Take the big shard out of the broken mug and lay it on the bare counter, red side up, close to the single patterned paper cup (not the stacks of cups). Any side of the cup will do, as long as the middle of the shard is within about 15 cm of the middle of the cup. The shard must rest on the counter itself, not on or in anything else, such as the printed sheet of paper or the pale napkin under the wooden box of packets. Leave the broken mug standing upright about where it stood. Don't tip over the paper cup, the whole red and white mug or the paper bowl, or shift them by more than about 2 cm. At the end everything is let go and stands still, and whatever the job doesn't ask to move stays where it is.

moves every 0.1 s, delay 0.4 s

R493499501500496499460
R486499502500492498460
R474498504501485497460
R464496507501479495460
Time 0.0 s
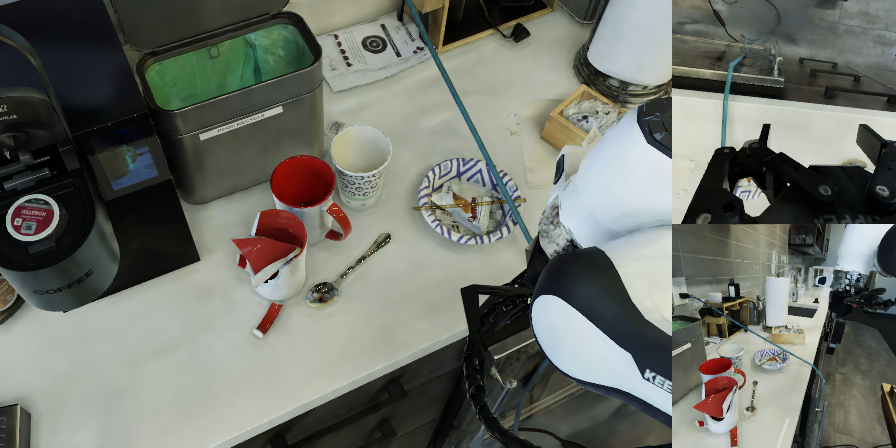C559 R553679331491599508416496446088e603574222

R457495510501475494464
R455496513501473493474
R455496514501472493484
R455497514501472493494
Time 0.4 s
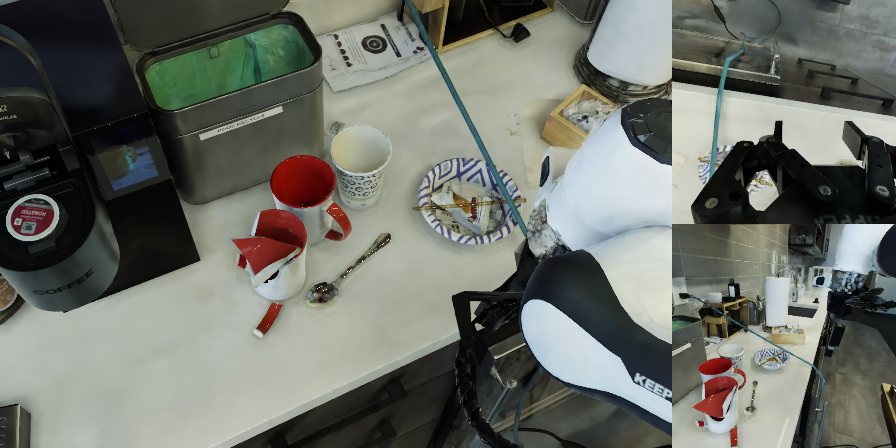C559 R549679331491599507420498440061e602573224

R455496513501472493500
R455496513501472492500
R455496513501472492500
R455496513500472492500
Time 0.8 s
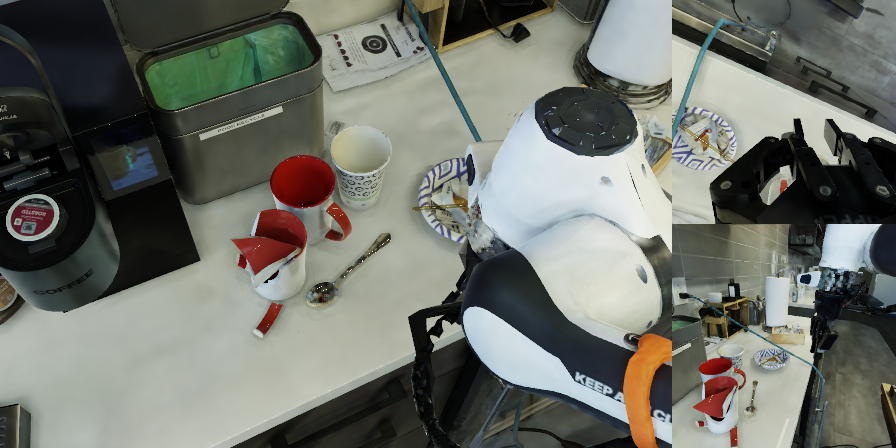C559 R536678333494600508438502422030e599571232

R455496513500472492500
R455496513500472492500
R455496513501472492500
R455496513501472492500
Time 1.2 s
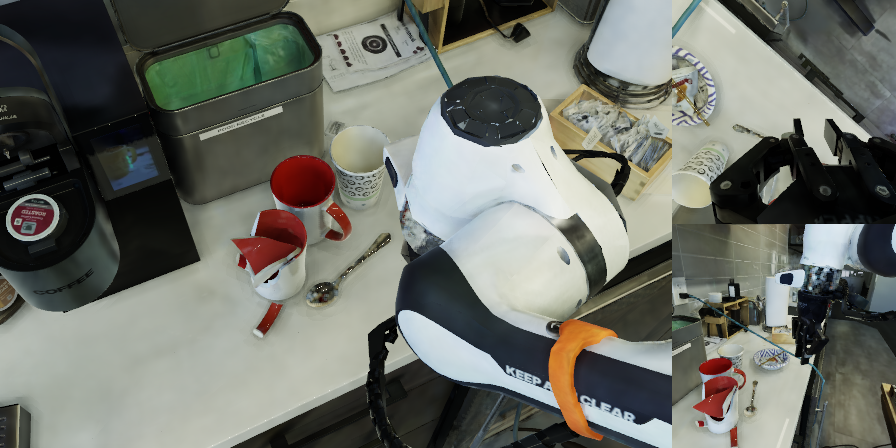C559 R523677335498600509461507408030e593570241

R455497513501472492500
R454497513501472492500
R454497513501473492500
R454498514501473492500
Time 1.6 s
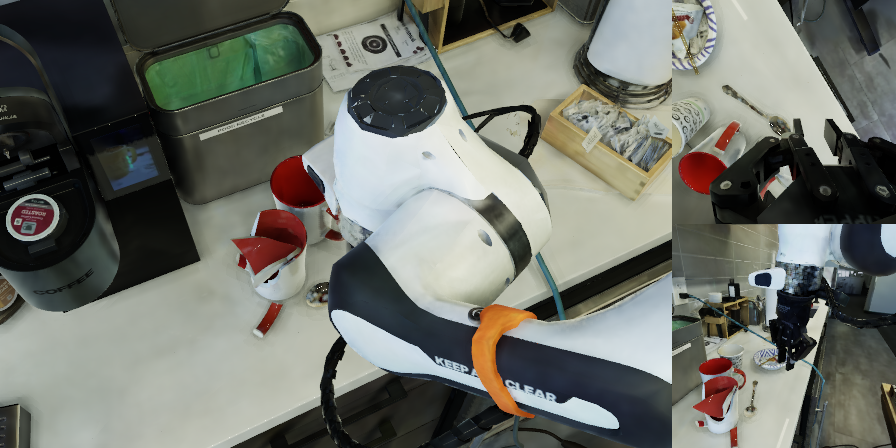C559 R510676337502600510488510401030e586569249

R455499514500473492500
R458500514500475493500
R467500512500480494500
R472500511501483495500
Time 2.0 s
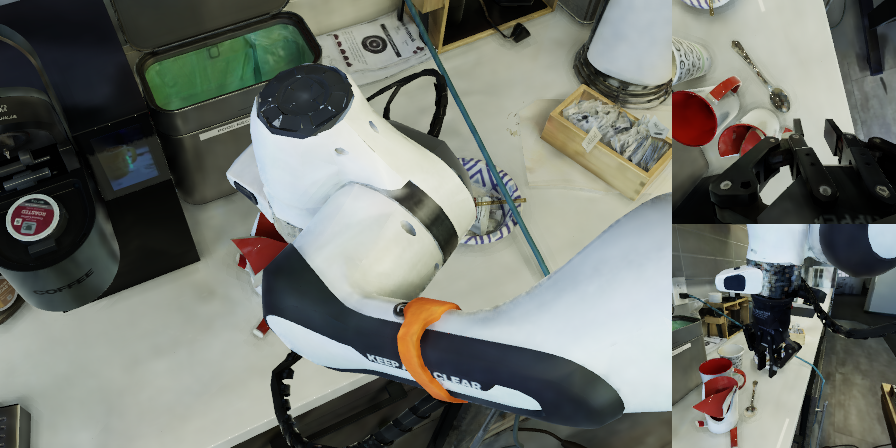C559 R497676339505599512515512402030e579571256

R477500510501485495500
R480500509501487496500
R483499508501489496500
R488499506500492497500
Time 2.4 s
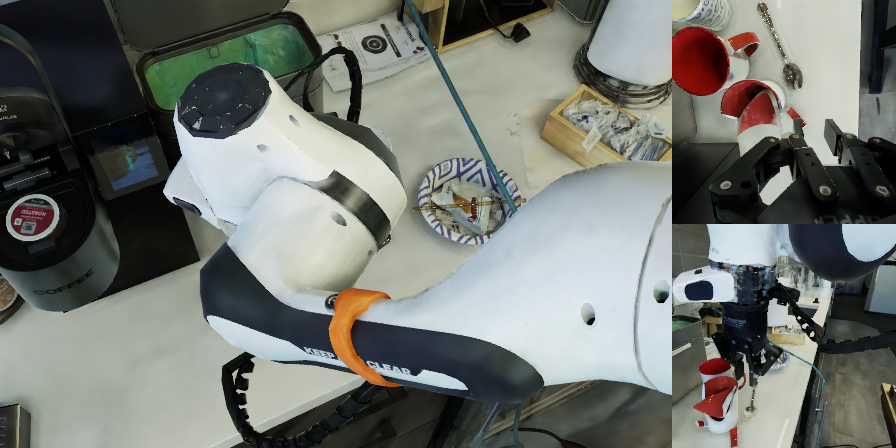C559 R486676342507599514537510408030e571573262

R490500506500493497500
R492500505500493497500
R492501505501493497500
R491502505501493497500
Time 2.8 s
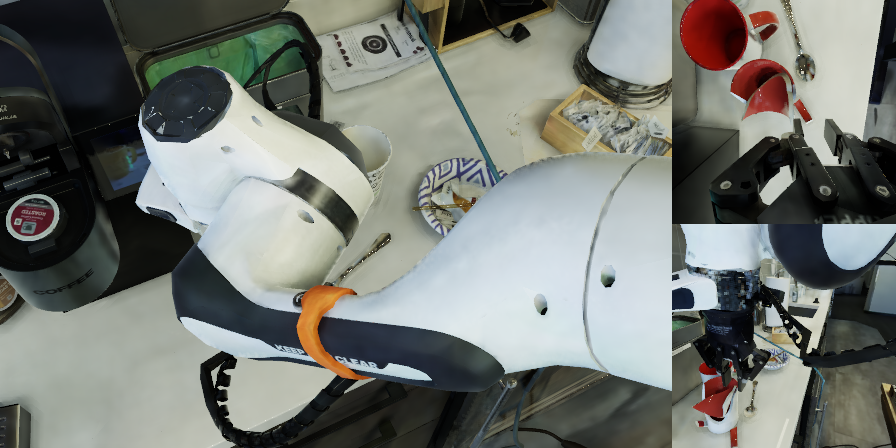C559 R480678343508598516547510412030e567575266

R492502504501494498500
R494500504501496498500
R496498504501497499500
R497497504
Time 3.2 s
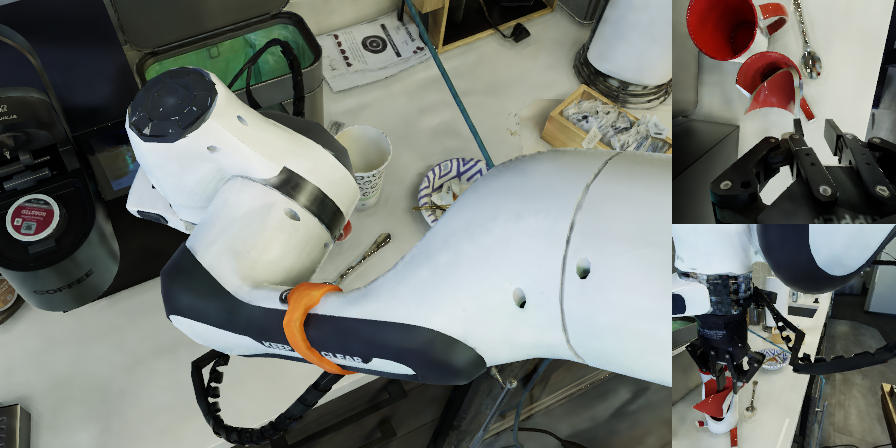C559 R478679344509598516552509415030e565576267

R497496503
R498497503
R498497502
R499499501
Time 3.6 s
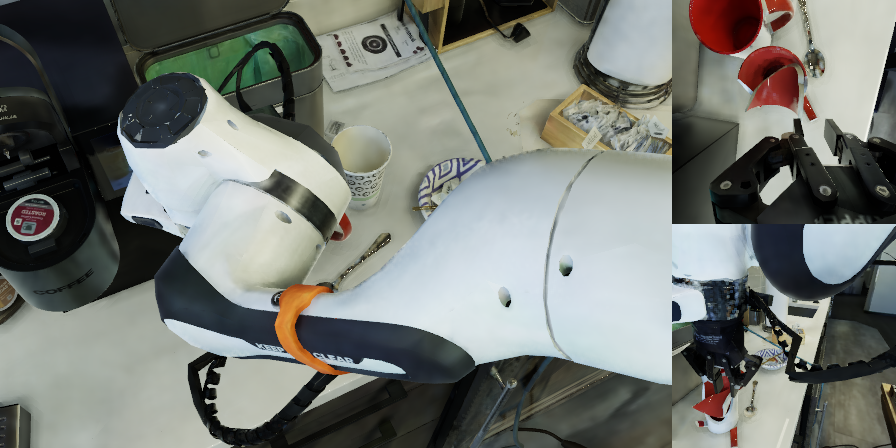C559 R477680345509598516554509416030e564577268

hold
hold
hold
hold
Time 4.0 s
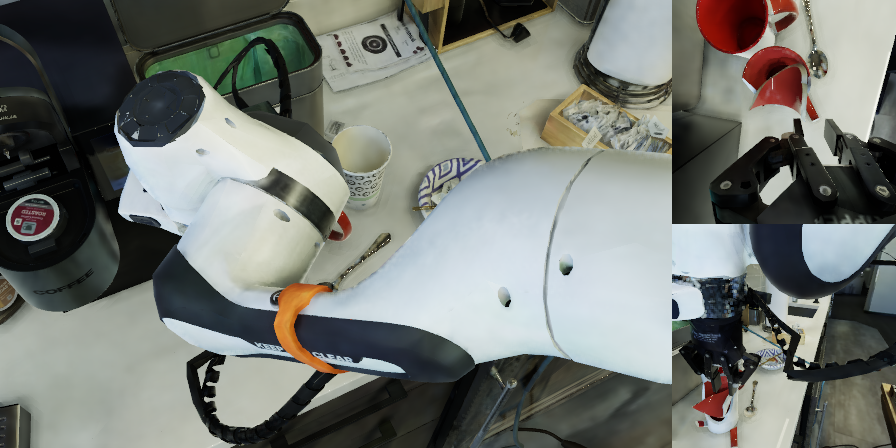C559 R476679345509598517555509417030e564577268

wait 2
R501508502
R503517504500499500500
R504525505500498500500
R505530507
R505531508
R505529509
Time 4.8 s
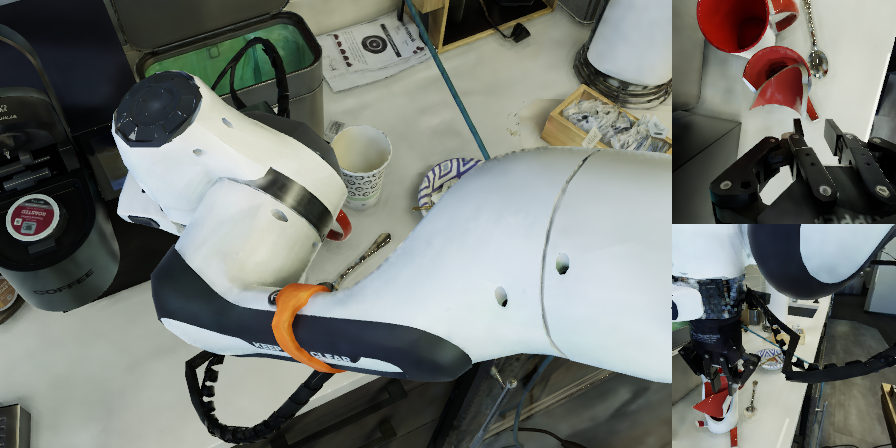C559 R476680345510598517556509418030e563577269

R505524508
R504520507
R504515505
R504512505
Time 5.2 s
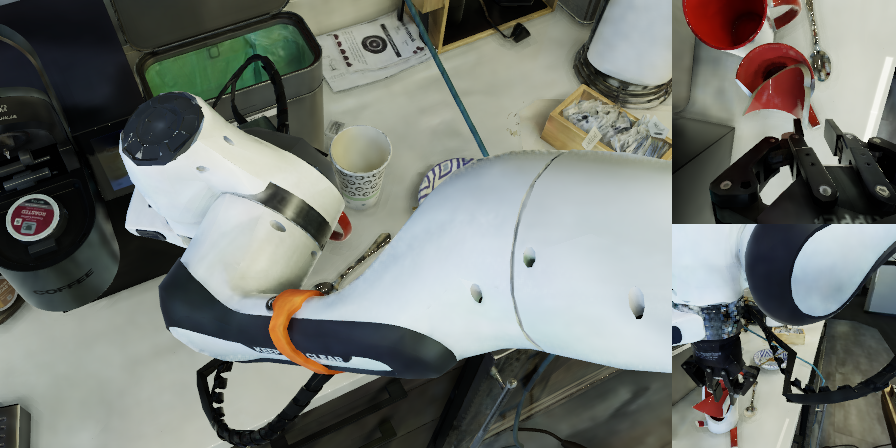C559 R477687346511598516557507418030e561579271

R503508504
R503505503
R503503503501500502470
R503502503501500502470
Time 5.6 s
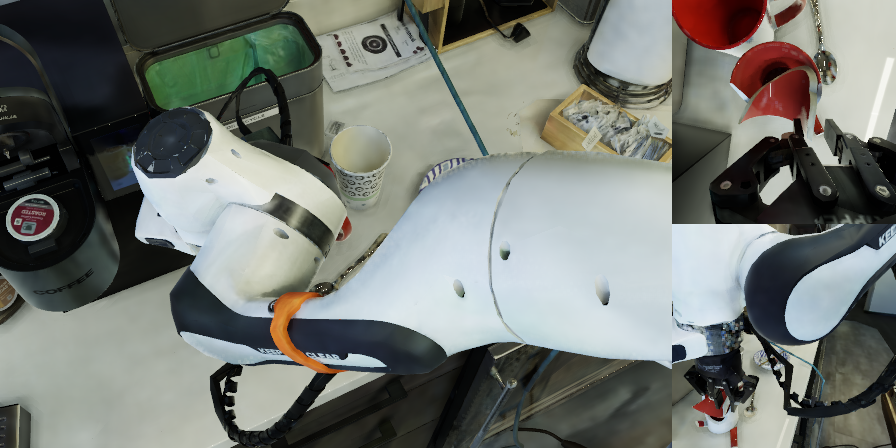C559 R477693347511598516558507419030e560580273

R503502503501500502473
R503502503501500502483
R504502502501500502492
R504502501501500502492
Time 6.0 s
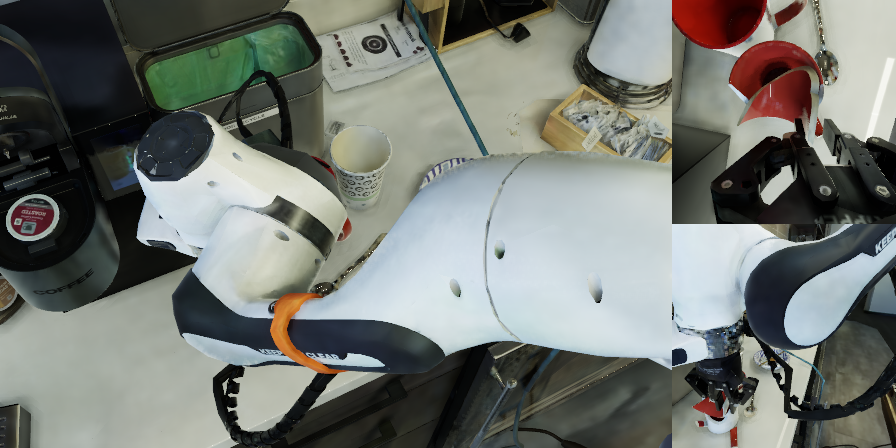C559 R478694348511598516558507419022e560580274

R504502500500500501492
R504502499
R504502500
R504502499
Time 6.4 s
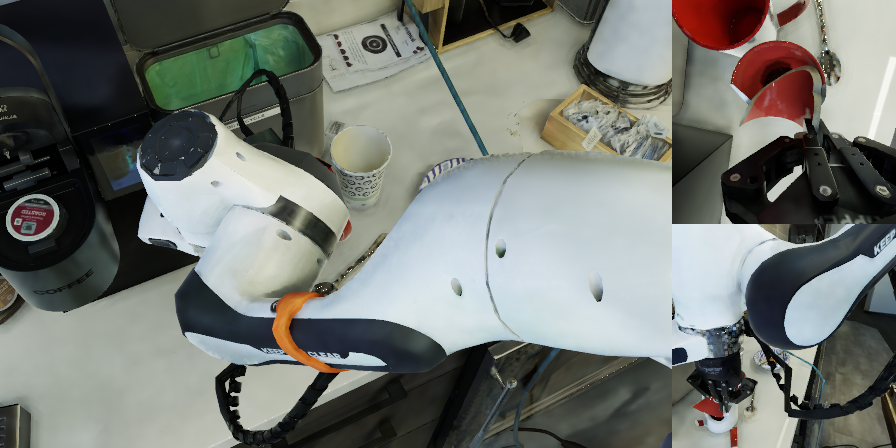C559 R477694348510598517558508419008e560580274

R504502499
R503497499
R503492499
R502483499
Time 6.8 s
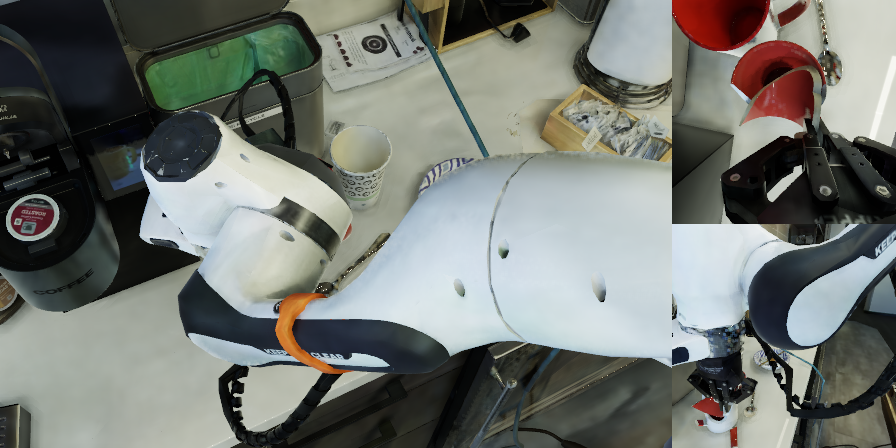C559 R477694348509598517558509419008e560580273

R501474499
R500463498
R499453496
R498449495
R497450493
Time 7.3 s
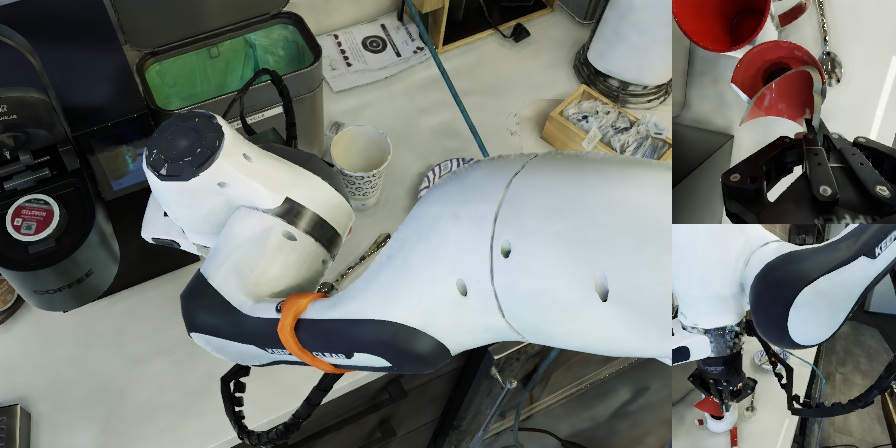C559 R478693349509598517558509419008e561580273

R496464492
R495477491
R495487491
R495492491
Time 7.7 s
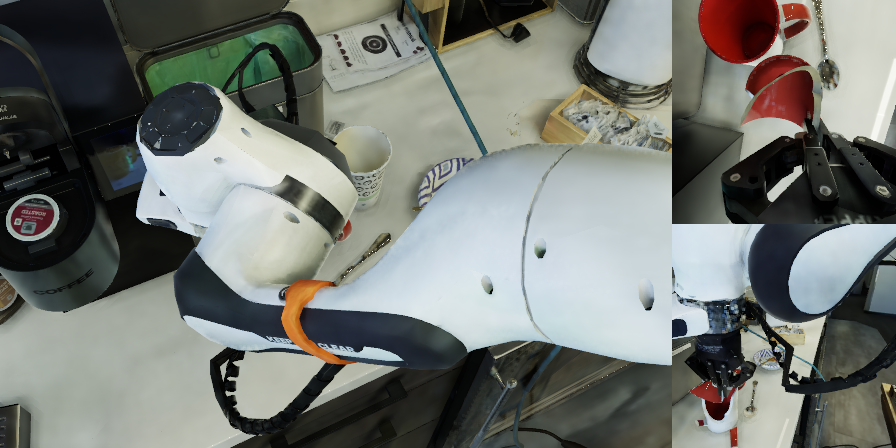C559 R478684350509598519558510419007e563578271

R495492491
R495493493
R496494496
R498497498
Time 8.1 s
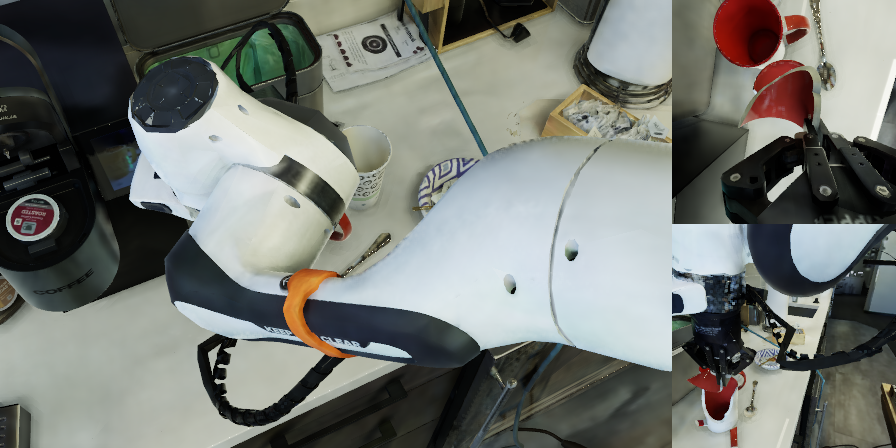C559 R478678350509598519558511419007e564577269

hold
hold
hold
hold
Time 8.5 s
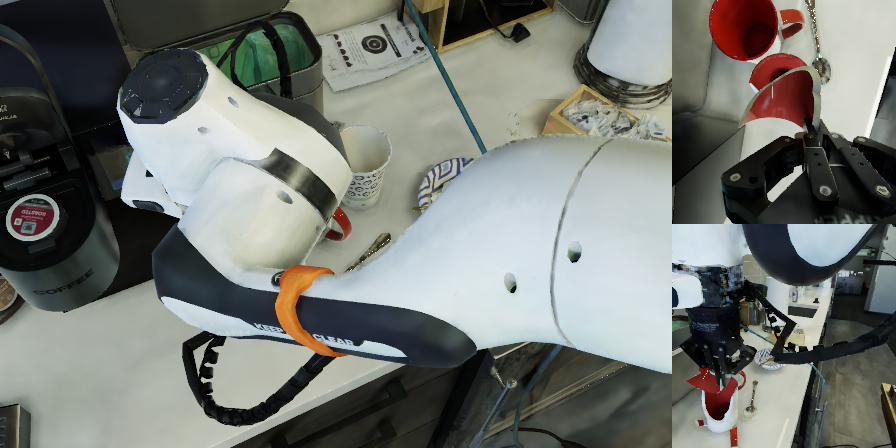C559 R477676348509598517558509419007e564577269

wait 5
R509494510501499502493
R518487520502498504493
R520486521502498504493
R526482527503498506493
R530481528504497507493
R533480529504497508493
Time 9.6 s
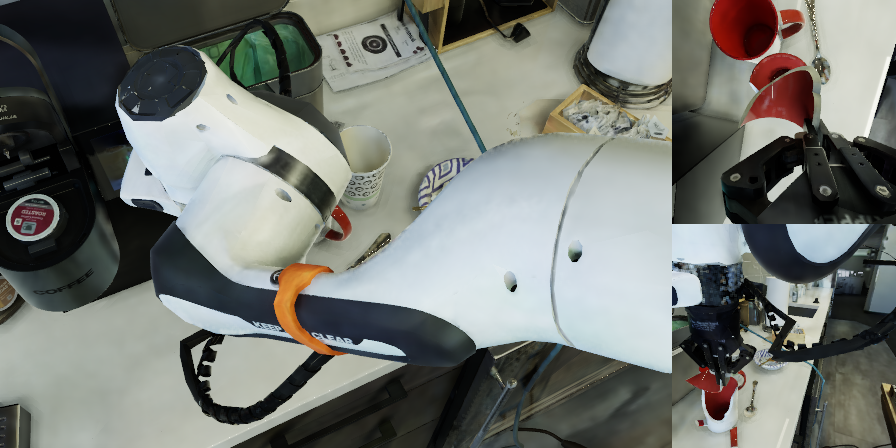C559 R478676349509598517558508419007e565577269

R529483523504497507493
R530484523504497507493
R530485524504497507493
R533485528504496508493
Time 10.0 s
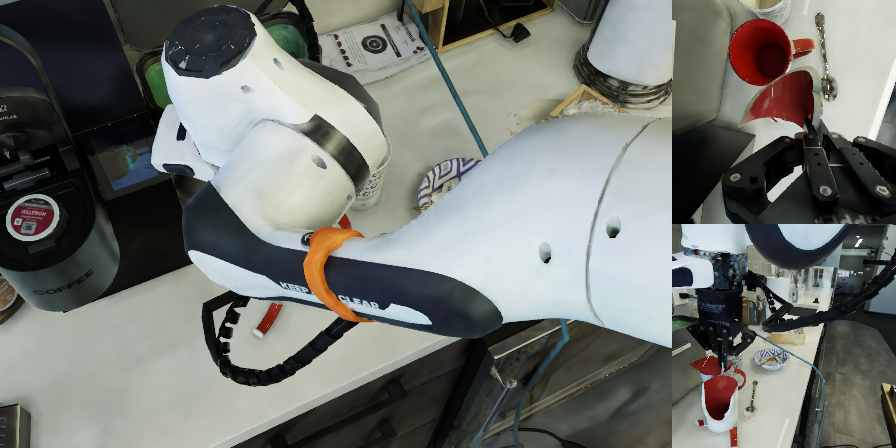C559 R484672357505598518560512421007e568576268

R528487523503497506493
R529488525503497506493
R529488527503497507493
R531488530504496508493
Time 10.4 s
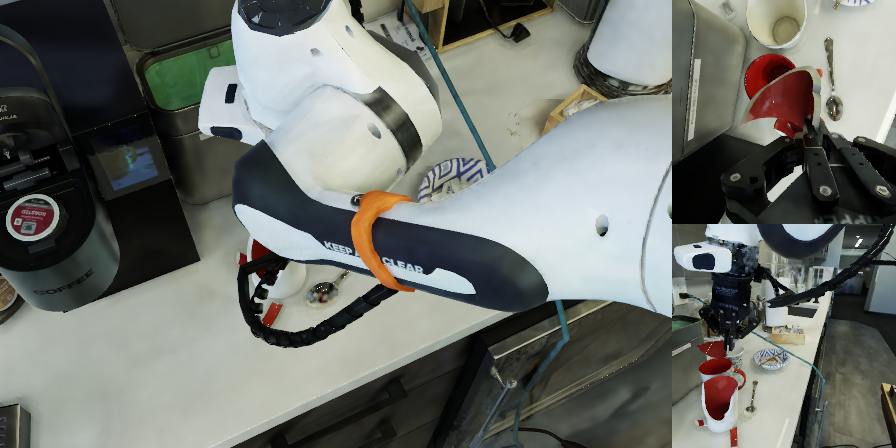C559 R492667365499598521561517423007e572574267

R527490525504497506493
R528492527504497506493
R527493528503496507493
R529493532503496507493
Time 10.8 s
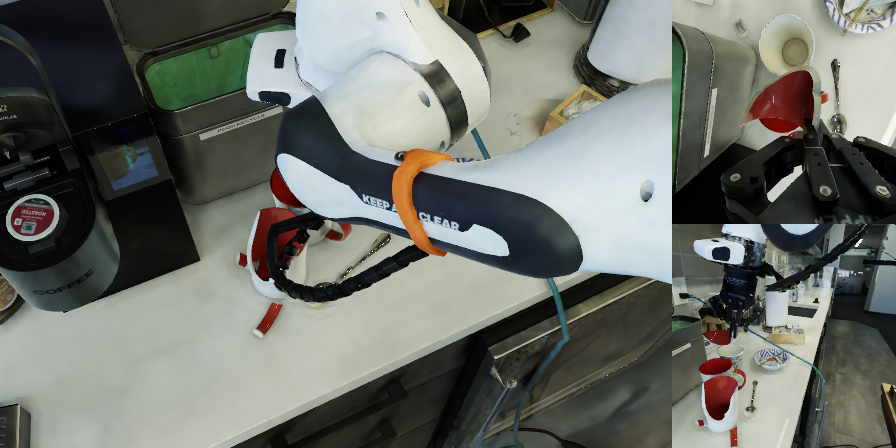C559 R500664374493597522562521425007e575574267

R526494528503497506493
R525497532503497506493
R522500536503496506493
R523502542503496506493
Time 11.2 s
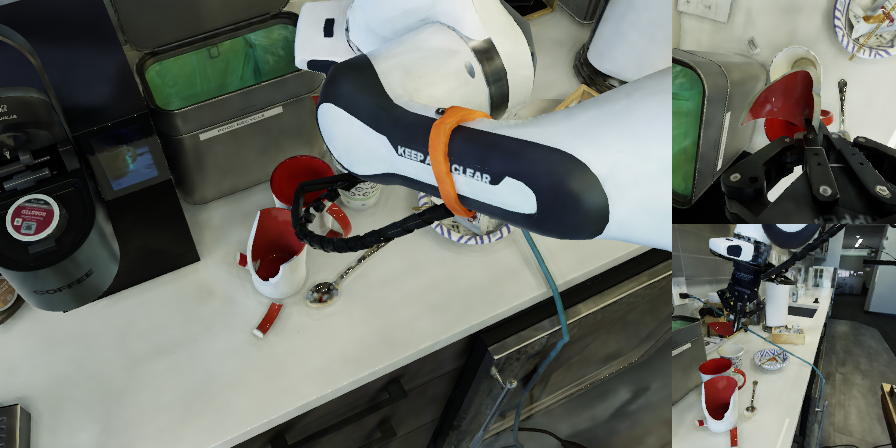C559 R508663382487596523563526427007e577573267

R519503538503497505493
R517508541502497505493
R515513542501496505493
R516517546501495506493
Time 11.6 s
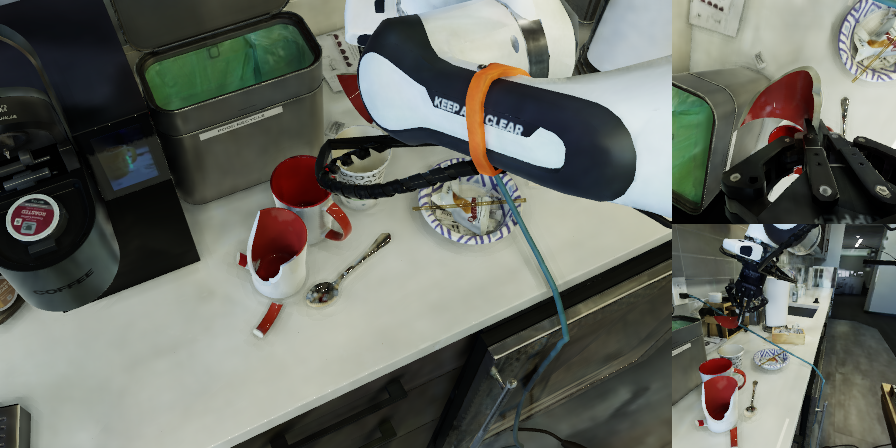C559 R516662390481595523564530430007e578574269

R513515540501496504493
R512523537500497504493
R508529533499497503493
R507535531498496504493
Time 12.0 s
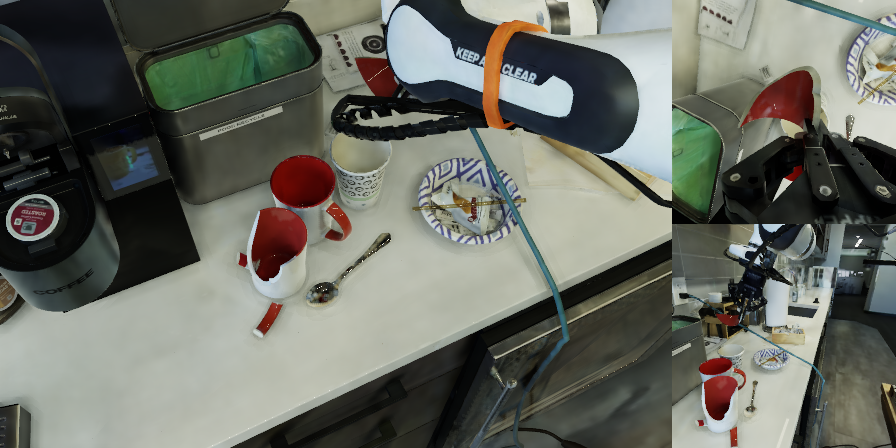C559 R522664399475594523565534432007e578576275

R506542527497497503493
R505546522497497503493
R502542517497498502493
R500542511497498502493
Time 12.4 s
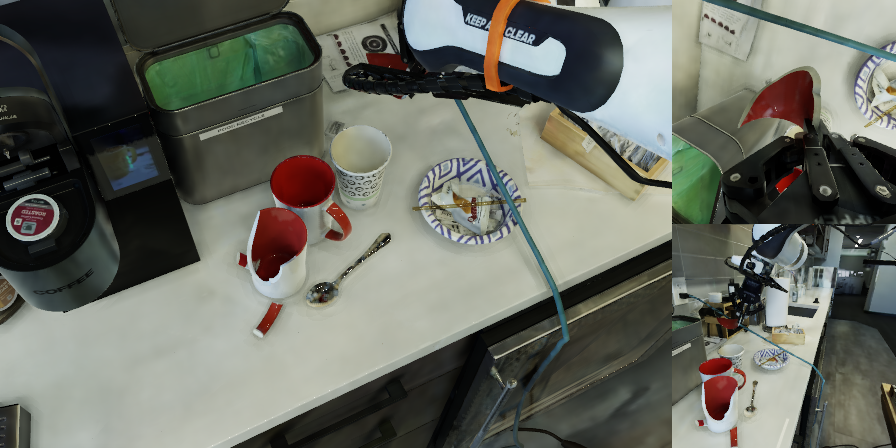C559 R526671408471593521566535434007e576580283

R498542507498499502493
R498532506
R497532503499500502493
R497529500
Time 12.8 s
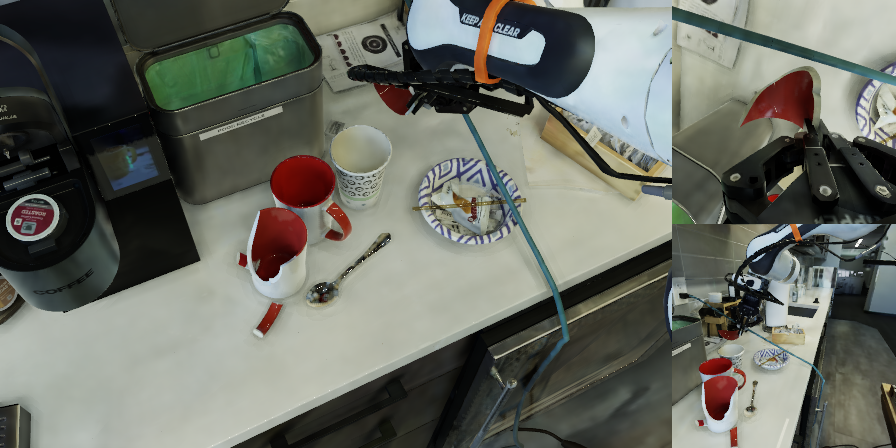C559 R528685412469594515568533434007e575585292

R497525500
R498523499
R499520497501501502493
R499518496
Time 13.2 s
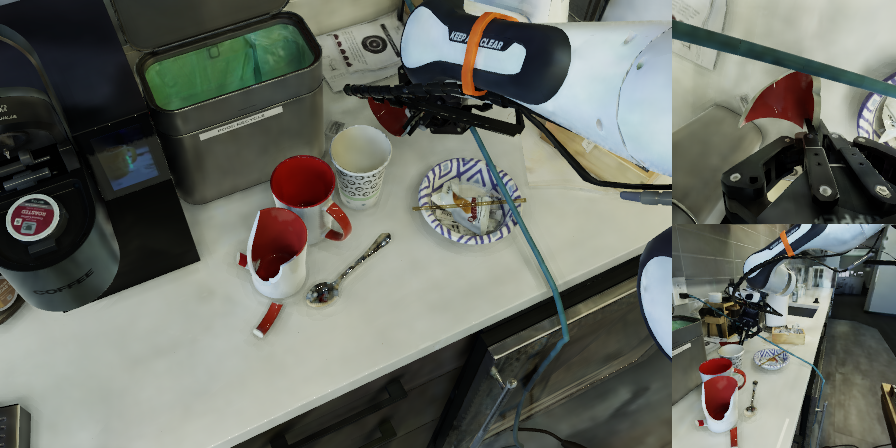C559 R528696411468594512568531434007e574589296

R500512498
R501510500
R501509501
R501509502
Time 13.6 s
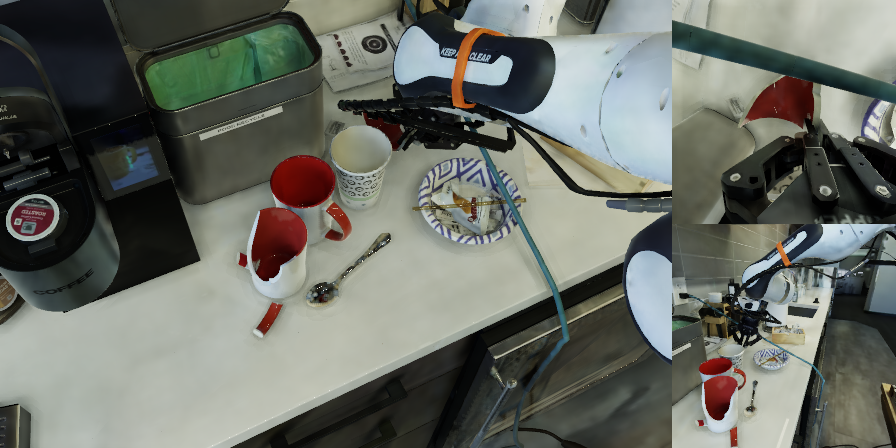C559 R526703410468594511568531434007e573591299

R500510502
R500510502
R500509503
R501507503
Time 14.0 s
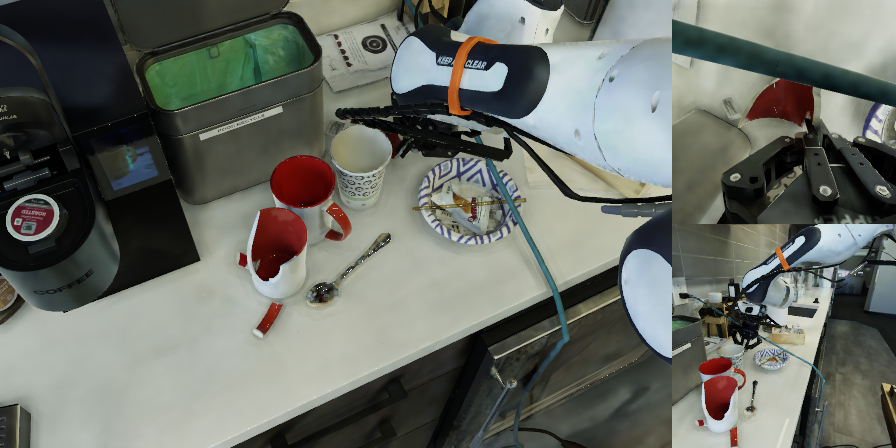C559 R526706409467594510568531434007e573592300

R501504503
R501502503
R501502503
R501502503
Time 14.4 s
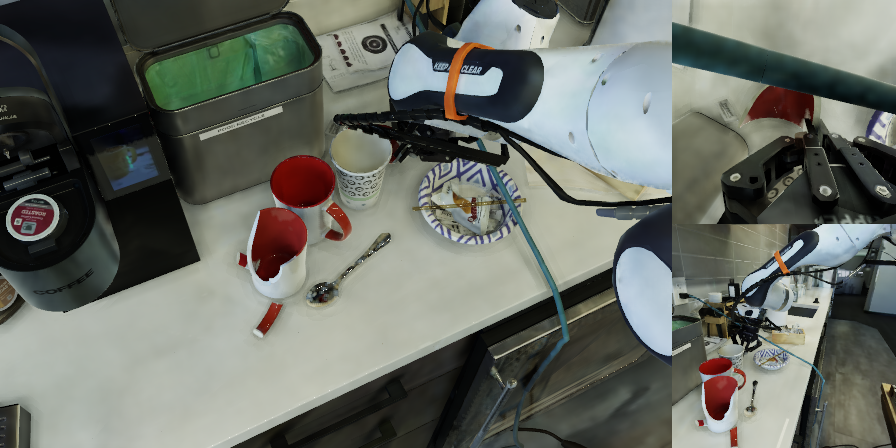C559 R525709409468594510568531434007e572593300

R502502502
R502501501
hold
hold
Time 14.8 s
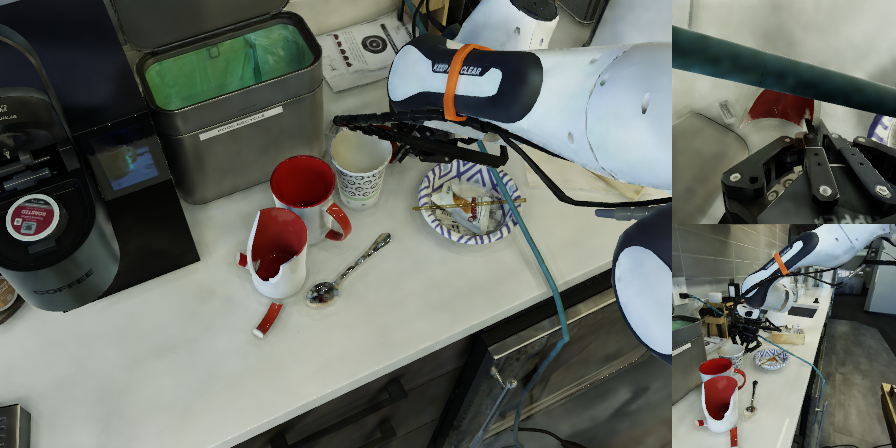C559 R525710410467594511568532434007e572594301

R501501499499500500519
R501500499499500500519
R502496499499500500519
R503492498499500500510
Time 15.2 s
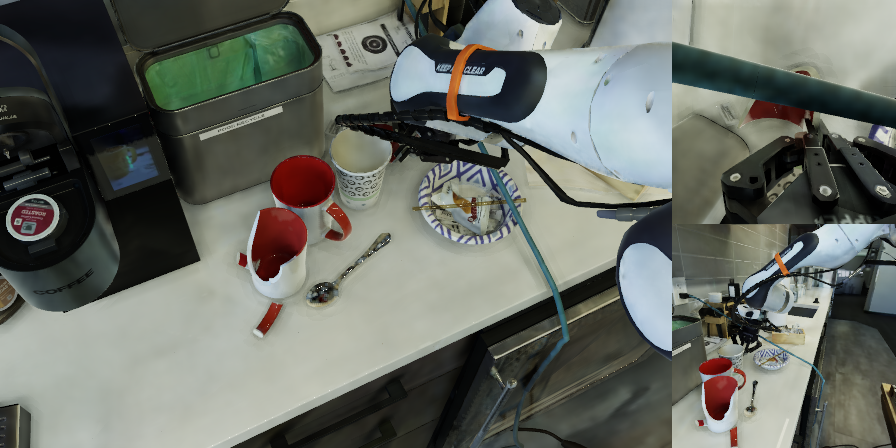C559 R526710410466593512567533434007e573594301

R506480497
R509468495
R512451493
R514440489
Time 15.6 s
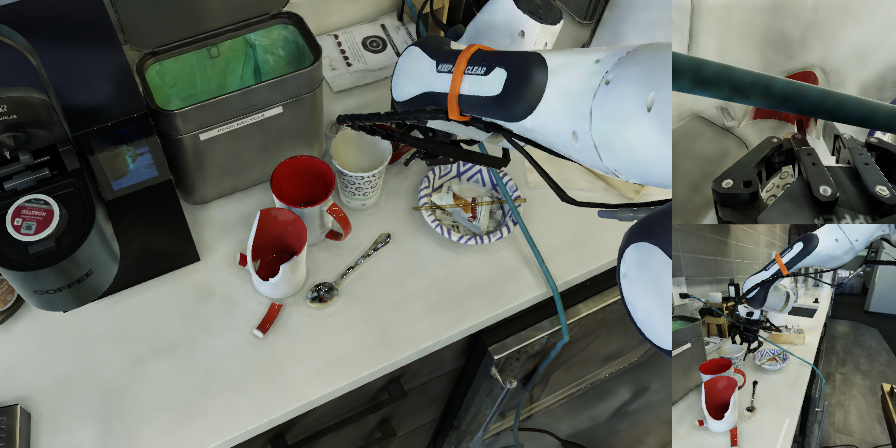C559 R526710410466593512567533434026e573593301

R516434486498499499540
R518435485498499498540
R515454485497500497540
R512474486497501497540
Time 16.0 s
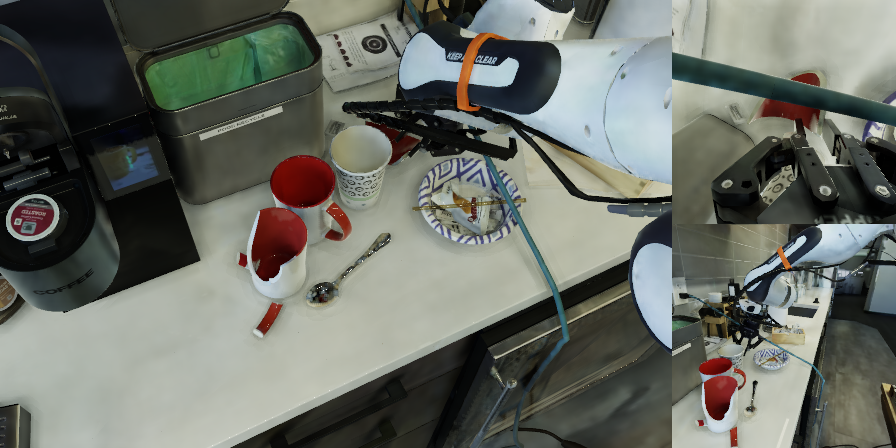C559 R528703411465593513567534434027e575591299

R508490487496502497540
R507499489496502497531
R506501490496502497522
R506499491497501497513
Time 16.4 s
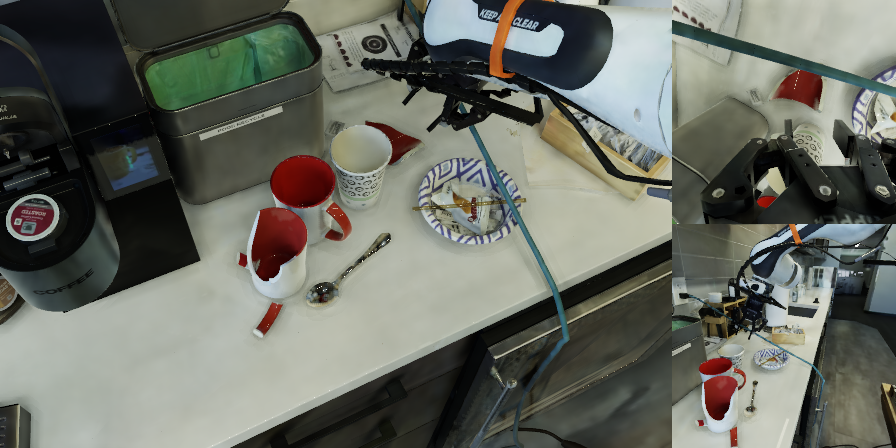C559 R530686411464592514567536436052e578585292

R505497493498501498500
R503496495
R501496496
R500497498
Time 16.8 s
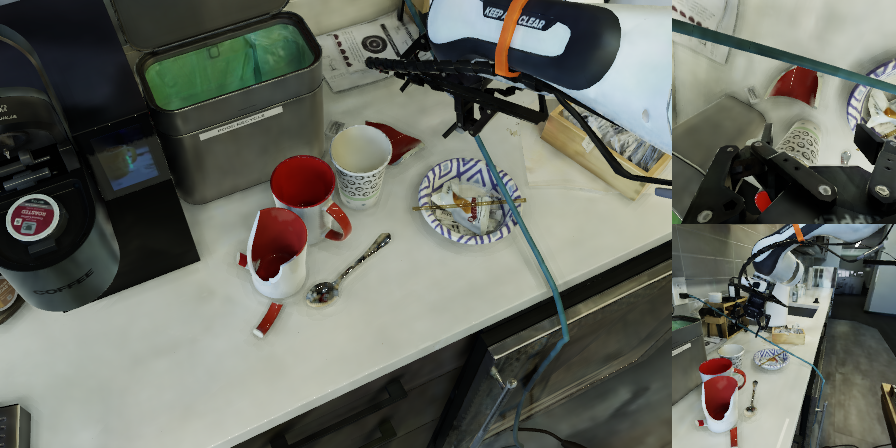C559 R531686409465593513567535435087e578584291

hold
hold
hold
hold
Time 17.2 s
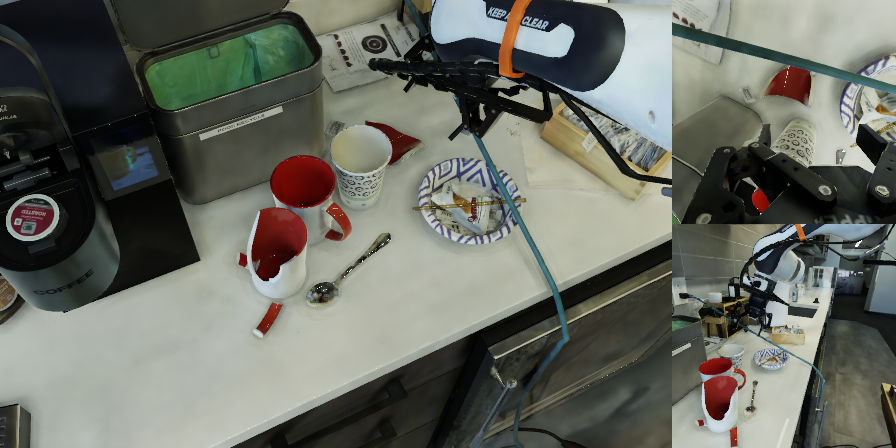C559 R533685408466593512567533434088e578584290

hold
hold
hold
hold
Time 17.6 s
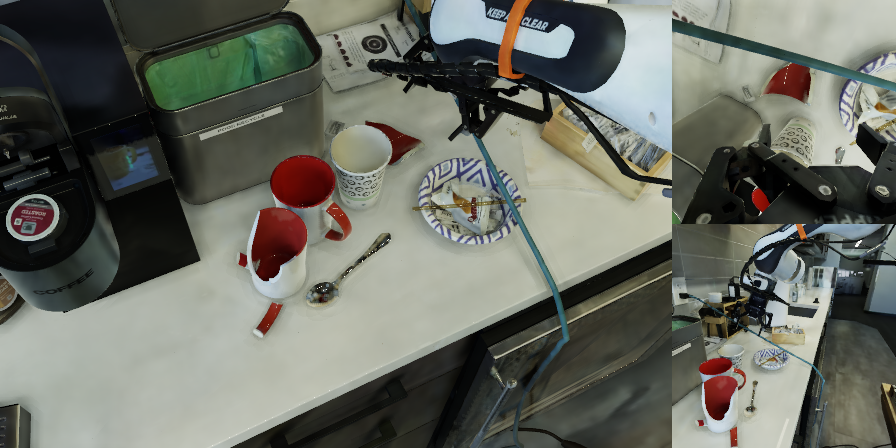C559 R532684407466593511567532434088e578583290

hold
hold
hold
hold
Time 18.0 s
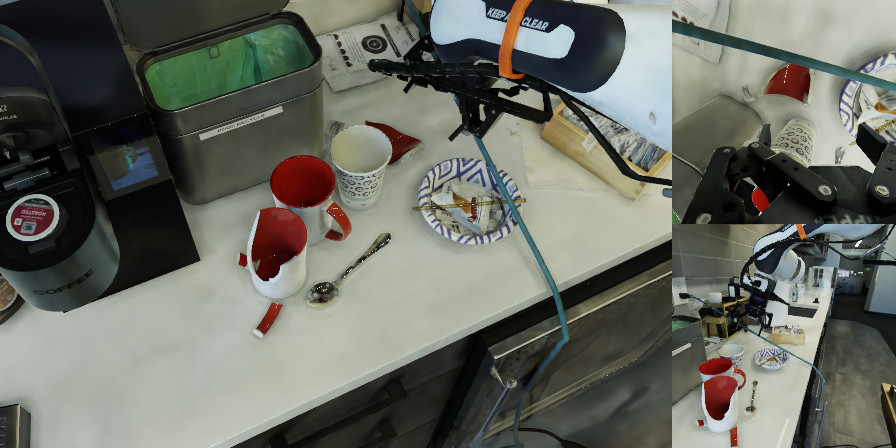C559 R533684407466593511567532434088e578583290

hold
hold
hold
hold
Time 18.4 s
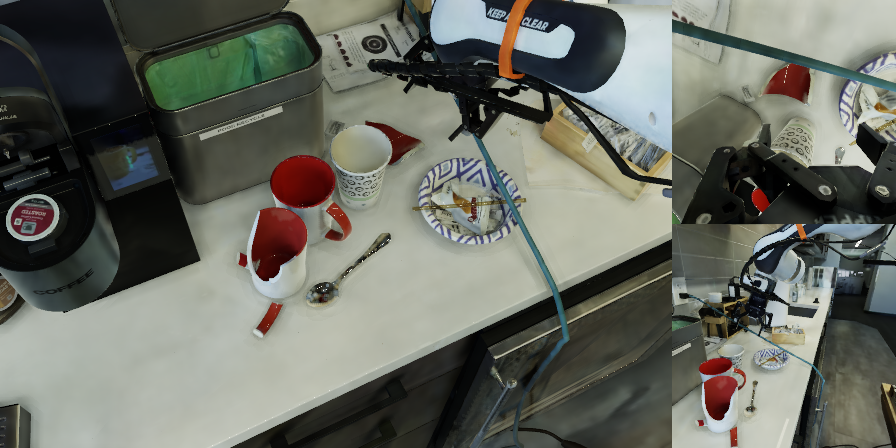C559 R533684407466593511567532434088e578583290

hold
hold
hold
hold
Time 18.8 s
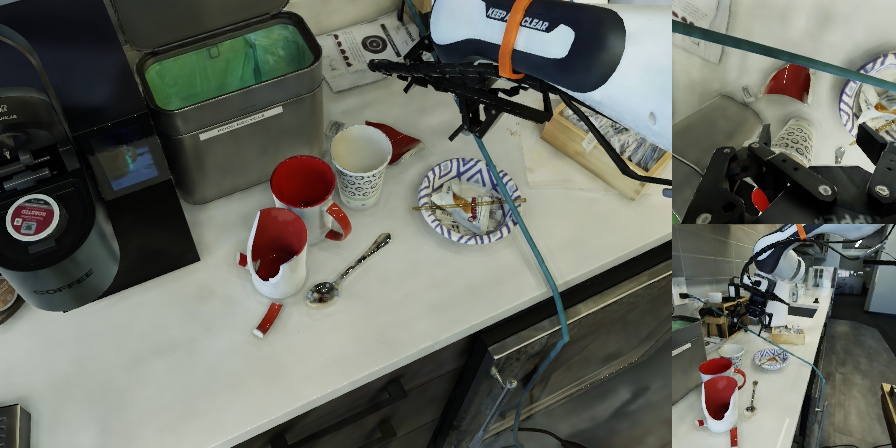C559 R533684407466593511567532434088e578583290

done
